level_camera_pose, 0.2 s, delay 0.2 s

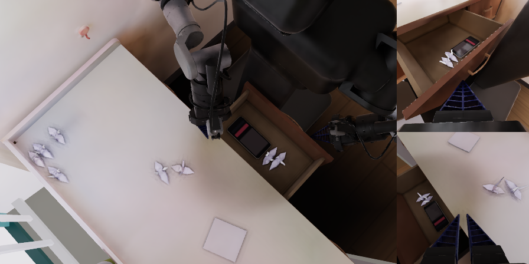R 39 1197 250, 10 81 -57, -98 0 -18, 19. L 388 1301 269, -79 61 -2, -2 0 100, 0. Camera 1250, 0 98 21, 100 0 0
R510799313510581443402500482019 L597825317421561498498500600000

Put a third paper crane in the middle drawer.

R498795306499581441400500501020
